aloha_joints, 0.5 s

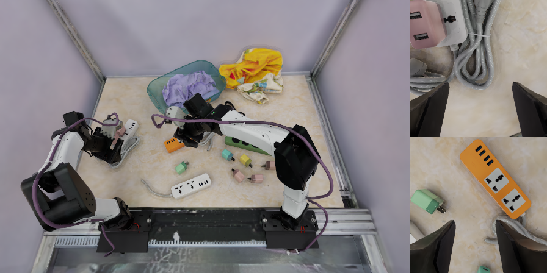R joints 48 108 88 -32 -16 -24, 291 69 131, 17 62 -77, 97 -23 3, 51. L joints 25 80 52 -47 20 52, 250 387 82, 36 -21 -91, -49 -87 0, 76. Camera -112 -22 857, 49 3 -87, 0 -100 -3
[0.439, 1.394, 0.915, -0.829, 0.350, 0.900, 0.87, 0.842, 1.891, 1.528, -0.560, -0.282, -0.418, 0.58]

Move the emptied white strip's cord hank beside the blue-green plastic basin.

[0.438, 1.402, 0.916, -0.834, 0.354, 0.898, 0.87, 0.960, 1.944, 1.550, -0.351, -0.121, -0.122, 0.59]
